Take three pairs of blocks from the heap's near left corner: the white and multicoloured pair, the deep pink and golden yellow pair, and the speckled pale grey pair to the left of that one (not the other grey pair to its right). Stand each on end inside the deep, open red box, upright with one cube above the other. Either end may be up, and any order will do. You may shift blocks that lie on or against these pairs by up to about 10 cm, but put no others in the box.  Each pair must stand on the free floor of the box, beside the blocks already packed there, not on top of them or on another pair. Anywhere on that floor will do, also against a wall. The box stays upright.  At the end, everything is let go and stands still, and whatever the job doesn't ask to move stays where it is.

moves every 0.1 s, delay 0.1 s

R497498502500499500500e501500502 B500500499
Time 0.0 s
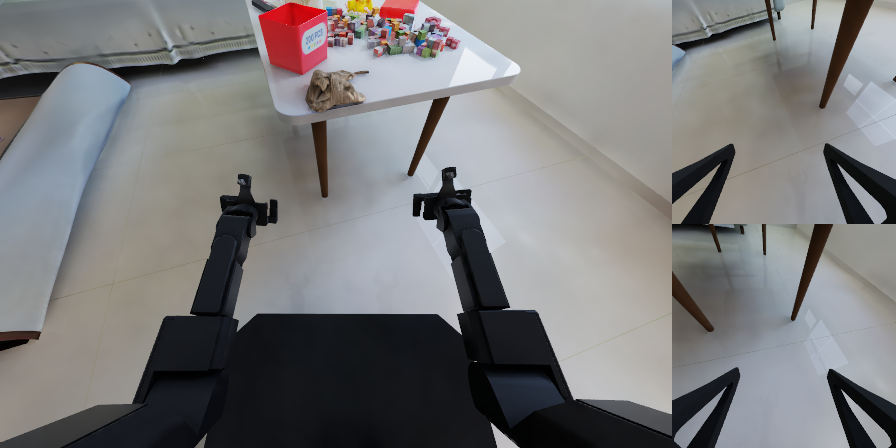C560 R572629350508553584599486499099e579607233 L439631349493553585599515498099e430607231

R490492508501496500500e503498508
R478484517503491500500e505496517
R464472528506486500500e508493528
R457464533507483498500e511489537
R451460533506480497500e514485543
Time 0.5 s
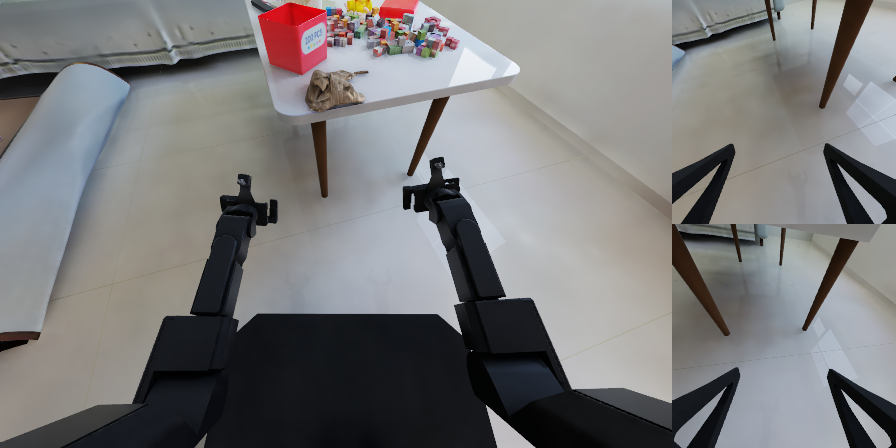C560 R560622357495549587598486513099e580606240 L439631349493553585599515499099e430607231

R443458530506477496500e514481547
R438455526507474493500e515476551
R436455520507472491500e516470554
R439457513507471489500e517464555
R444461506507471487500e518457555
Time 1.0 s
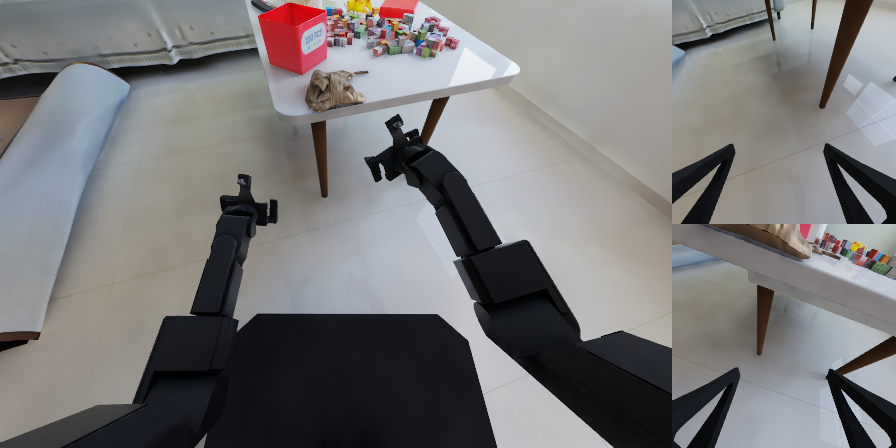C560 R526599368458540582580474554099e586595264 L439631349493553585599515499099e430607231

R451468499506471484500e518451553
R461476494504472480500e517444551
R474483491503474478500e517439547
R490489490503475476500e517434541
R506496491501478474500e517431534
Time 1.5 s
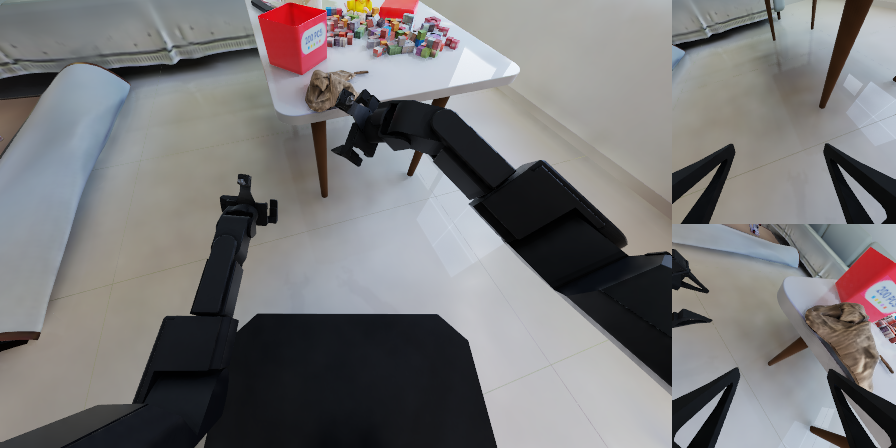C560 R501584363434551554529451582099e593569289 L439631348493553585599515499099e430607231

R522500493500482473500e516429527
R536500496499485473500e515427520
R549499497497488473500e515427513
R561495501497492473500e514428507
R569490502496495474500e513431500
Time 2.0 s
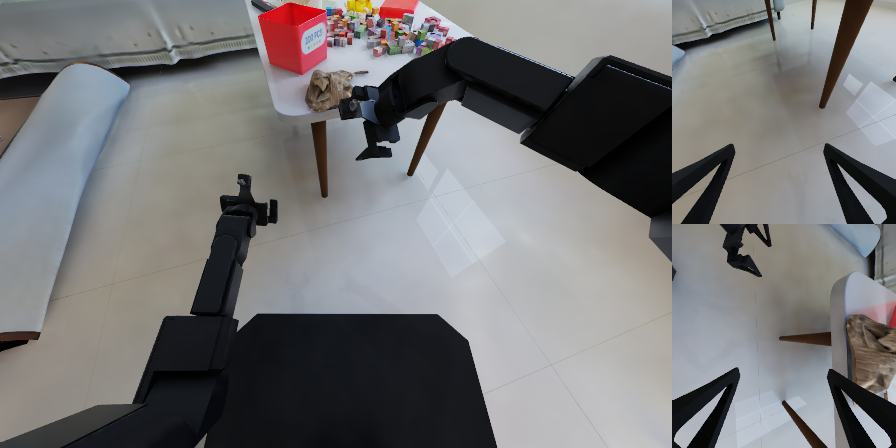C560 R512583356449581530476453585099e599534301 L439631348493553585599515499099e430607231

R575486501495498476500e513435494
R578481501495500478500e512439489
R579477498494503480500e512443485
R576473496494505482500e511449483
R572472493494506484500e510454481
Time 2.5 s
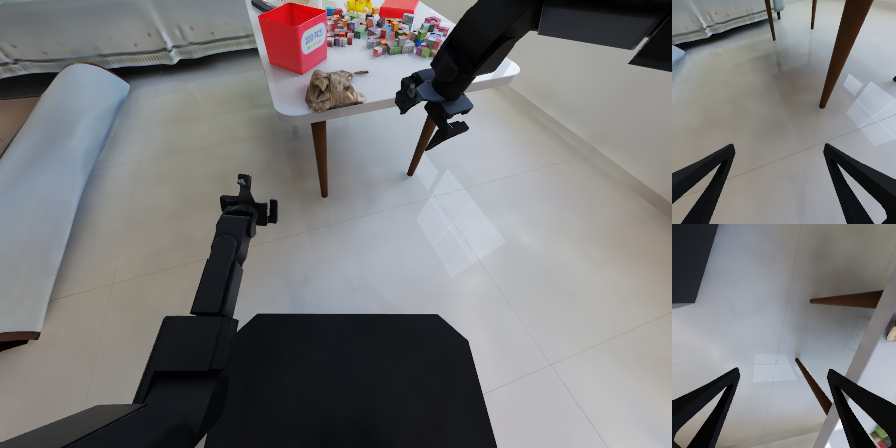C560 R546575352483597517455477586099e604504298 L439631348493553585599515499099e430607231

R566472491494507488500e510460480
R561473490495507489500e509466480
R552474489496508492500e509472480
R544478490497507494500e508477482
R536481491497506496500e507482485
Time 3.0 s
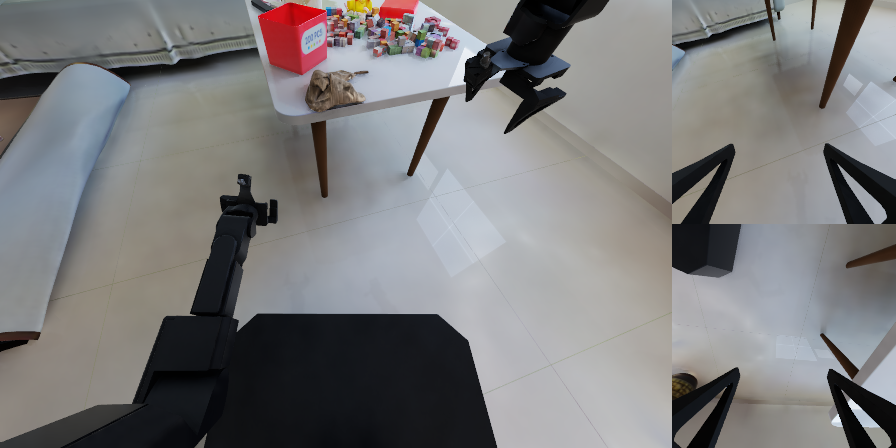C560 R574562345505600507459496591099e607486289 L439631349493553585599515499099e430607231

R527486493498505498500e505487488
R517491496499504499500e504493492
R511495499e503497496
R505498500
R505499501
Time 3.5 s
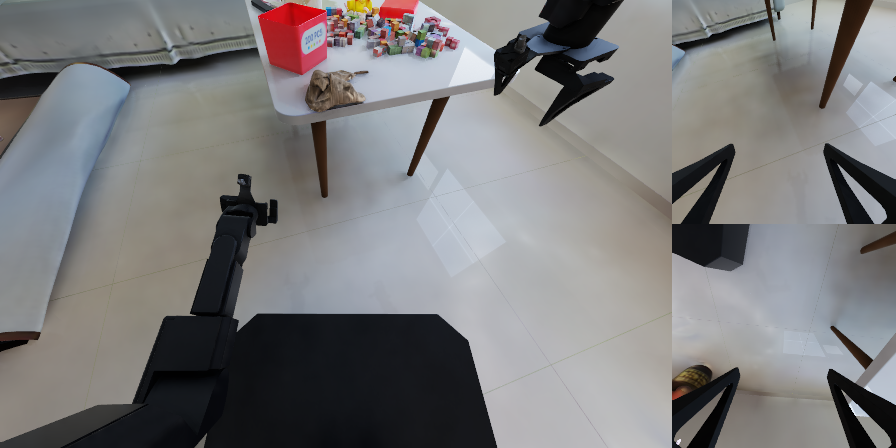C560 R581558342509600503462501592099e608481286 L439631349493553585599515499099e430607231

R505498501
R505498501
R505498501
R504498501
R503498501
hold
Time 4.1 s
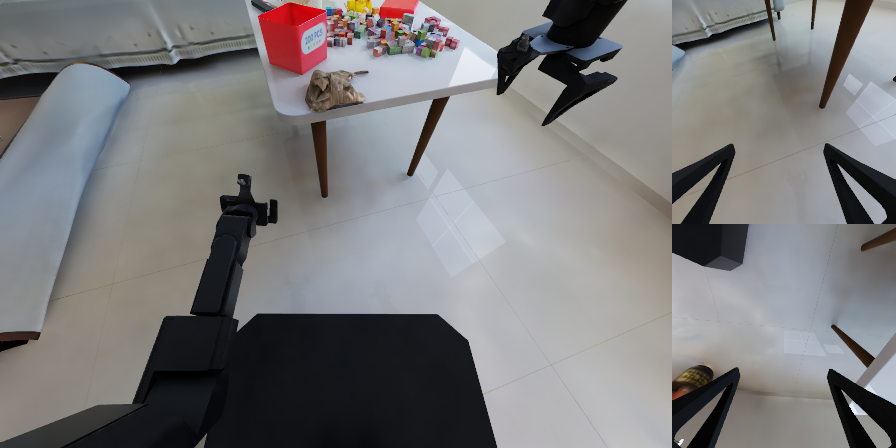C560 R583558343509600503463501593099e609481286 L439631349493553585599515499099e430607231

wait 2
B505499502
B510498504
B515497506
B518496507
B520496508
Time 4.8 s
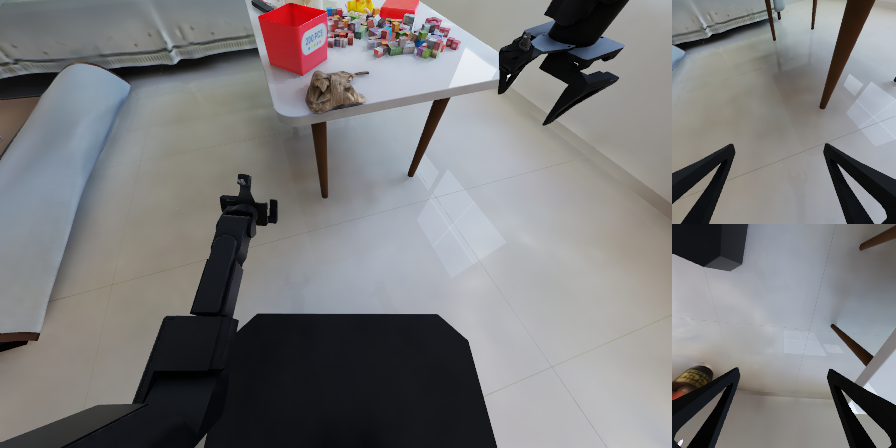C560 R583558343509600503464500593099e609481286 L439631349493553585599515499099e430607231

B520495508
B520495508
B519495508
B519495508
B519495508
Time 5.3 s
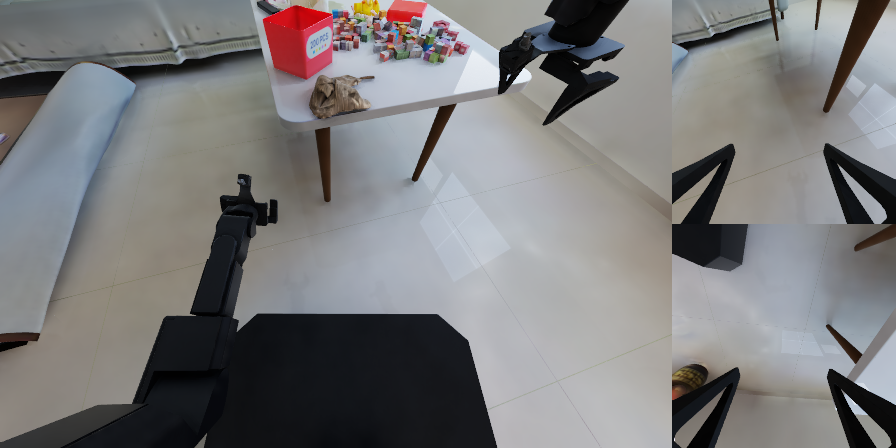C559 R580554350508600503461500592099e608477294 L436627353491553584599515501099e430603235

B519495509
B520495509
B520495508
B520495508
B520495508
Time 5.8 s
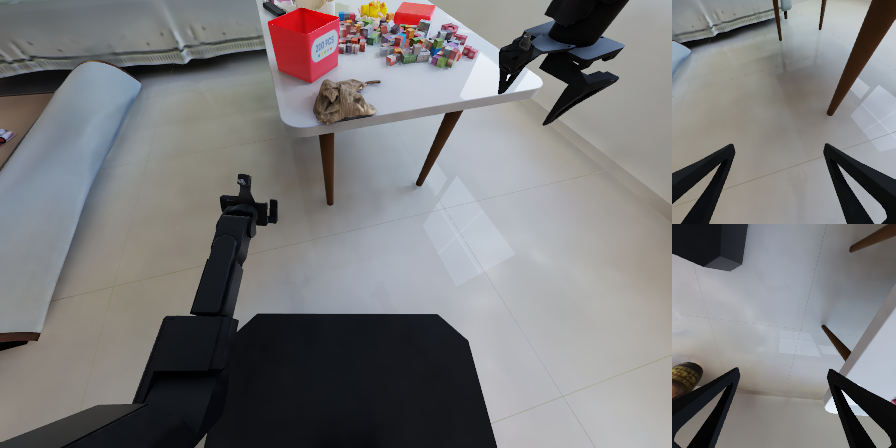C559 R585558341509600503465500594099e610481283 L441631349494553585599515497099e431607231

B519495508
B519495509
B519496508
B519496508
B520495508
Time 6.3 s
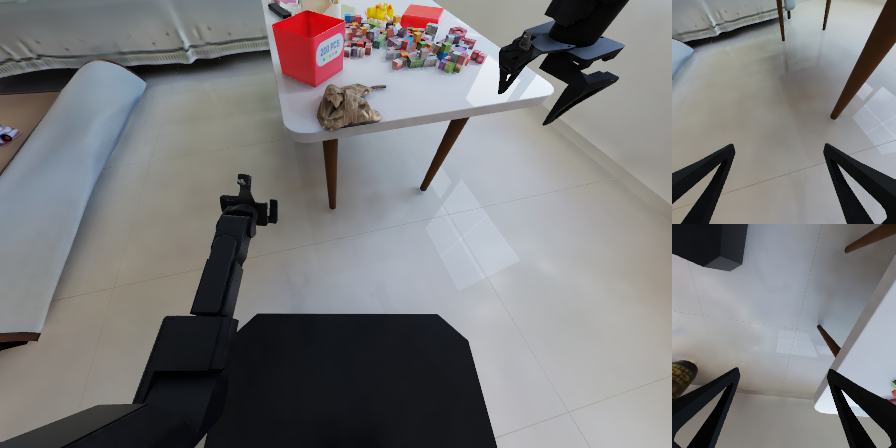C560 R586557343509600503464500593099e612480286 L442630350494553585599515498099e433606232

B520495508
B520495508
B520495509
B519495509
B519495509
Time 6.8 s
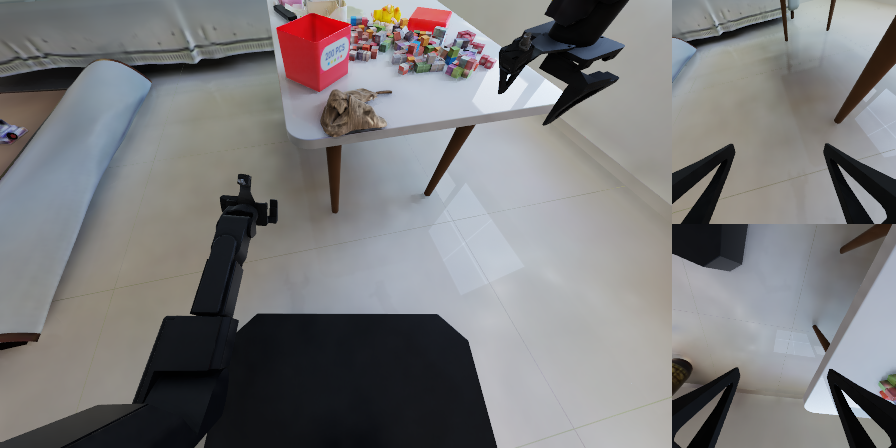C559 R581557341508600503463500593099e608480283 L437630345492553584599515500099e429606227

B519495509
B519495508
B520495508
B520495508
B520495508
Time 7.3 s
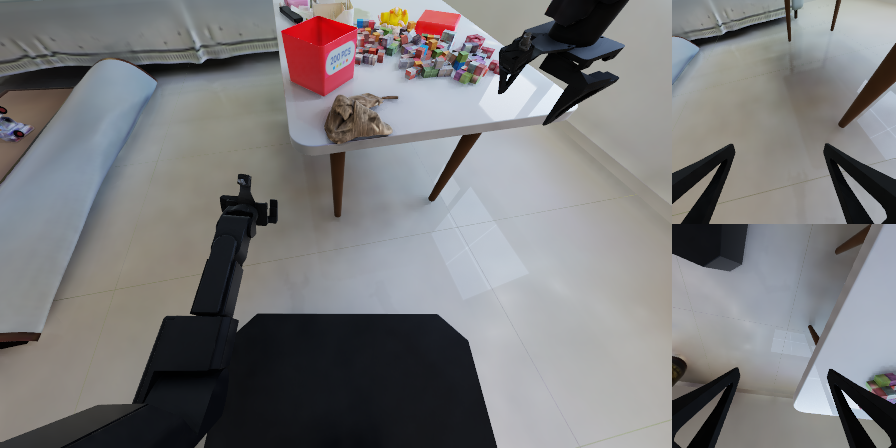C559 R588561346508600503463500593099e614484289 L444635350493553584599515499099e436611233

B520495508
B519495508
B519495508
B519495508
B519495509
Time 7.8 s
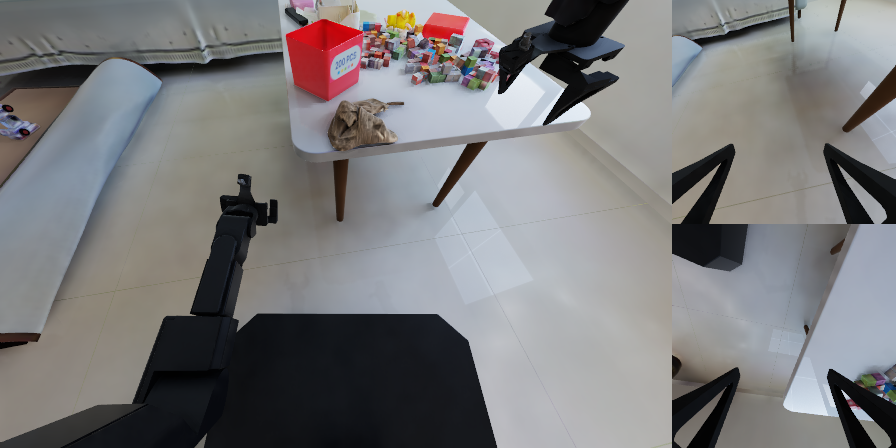C559 R582556347508600503460500592099e610479290 L438629347490553584599515502099e433605229

B519495509
B520495509
B520495508
B520495508
B520495508
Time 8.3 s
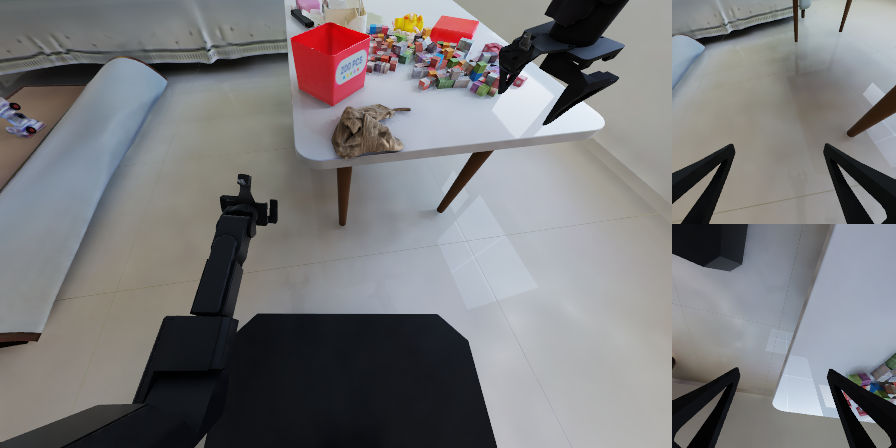C560 R582557345508600503463500593099e608480287 L438631350493553584599515499099e430607232

B519495508
B519495508
B519495508
B519495508
B519495508
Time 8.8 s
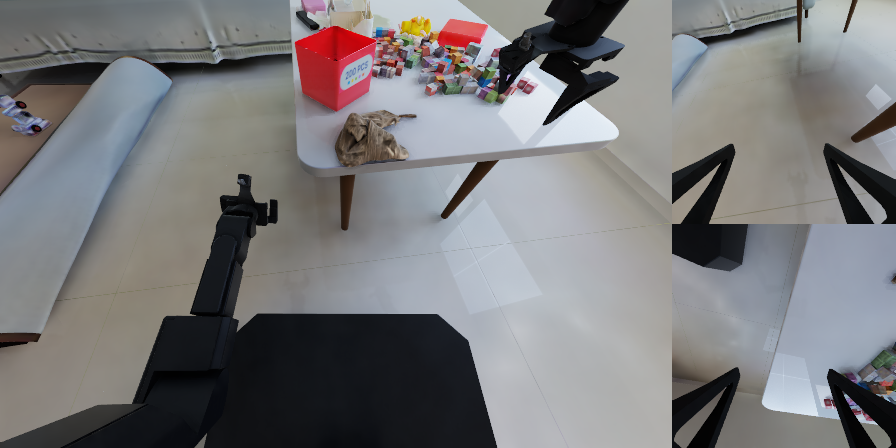C559 R580556345508600503463500593099e607479288 L436629349492553584599515500099e429605231

B519495509
B519495509
B519495508
B520495508
B520495508
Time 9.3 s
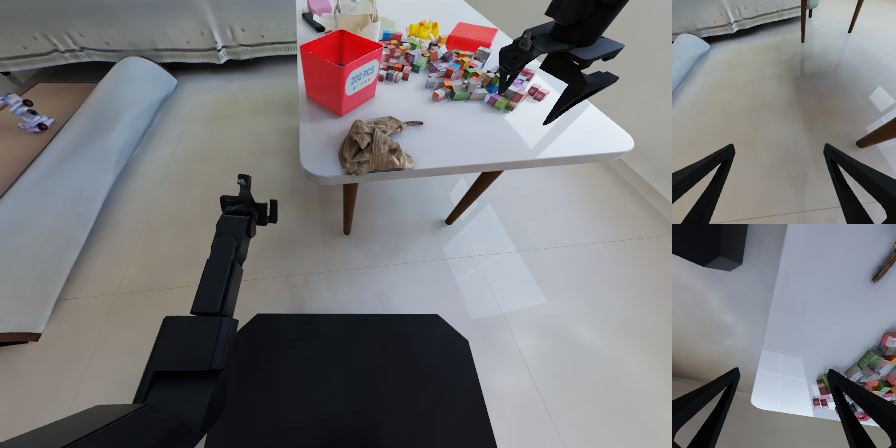C560 R582558342508600503463500593099e609482285 L438632347493553584599515500099e430608229

B520495508
B520495508
B519495509
B519495509
B519495508
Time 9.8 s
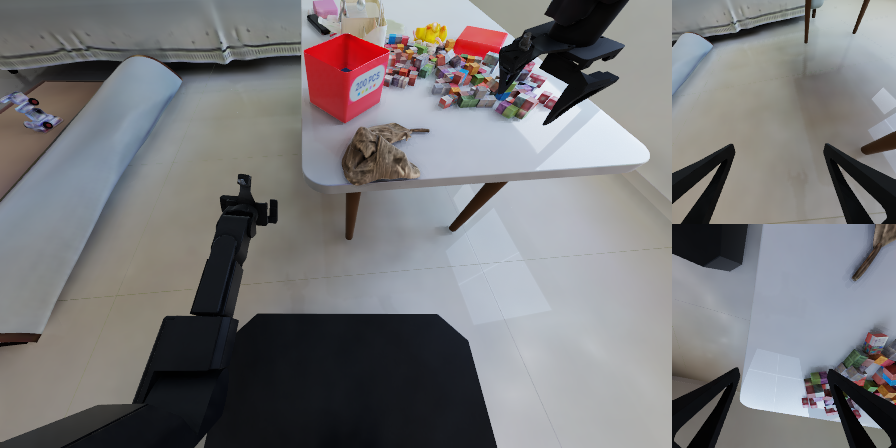C560 R581557344508600503463500593099e608480287 L437630348492553584599515500099e430606231

B519495508
B519495508
B519495508
B519495509
B520495509
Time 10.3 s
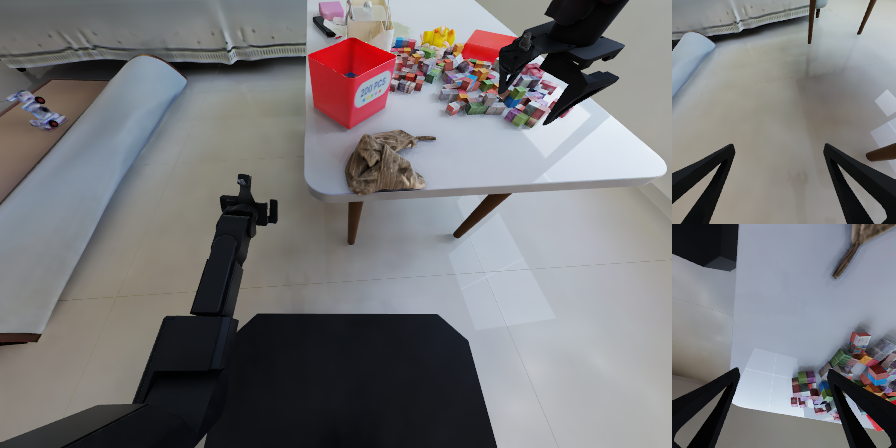C559 R581555345508600503463500593099e608479287 L437629349493553584599515499099e429605232

B520496508
B520496508
B520496508
B520496508
B519496508
